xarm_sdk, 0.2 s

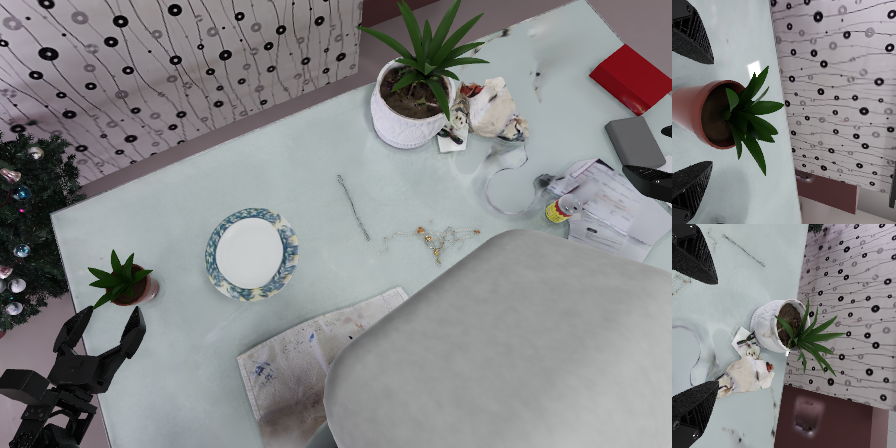R 264 -457 362, 76 28 -59, 34 -94 0, 92. L 374 444 104, 85 -36 -38, -36 -93 9, 92. Camera 152 62 858, 29 -10 -95, -34 -94 0
right.set_servo_cartesian([263.8, -457.1, 362.0, -179.9, -53.9, 20.1])
right.set_gripper_position(850)
left.set_servo_cartesian([373.8, 444.4, 104.4, 166.0, -67.2, -8.0])
left.set_gripper_position(850)

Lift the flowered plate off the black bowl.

left.set_servo_cartesian([369.7, 439.3, 108.8, 148.3, -66.2, 11.8])
